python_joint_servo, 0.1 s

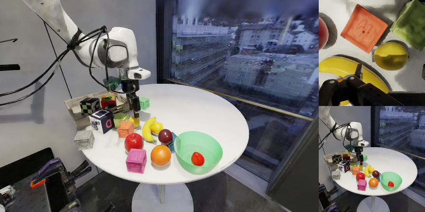R joints 6 13 0 -129 -6 141 31, 530 42 71, -2 -7 -100, 33 94 -8, 88. Camera 255 -418 399, 60 63 -48, 72 -69 -1
arm.servo_j([0.105, 0.227, -0.007, -2.255, -0.099, 2.455, 0.537])
arm.gripper.move(0.088)

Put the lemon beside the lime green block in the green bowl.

arm.servo_j([0.127, 0.316, -0.019, -2.226, -0.139, 2.495, 0.592])
